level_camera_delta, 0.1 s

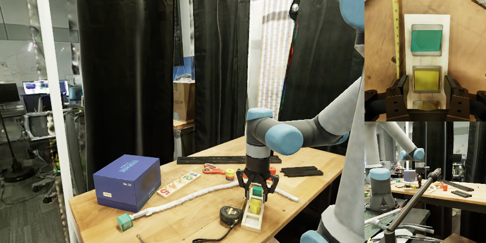R 234 430 626, 0 100 0, 90 0 -44, 43. Camera 466, -1 24 97, 100 5 0

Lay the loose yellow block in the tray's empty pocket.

R500463500500500500540
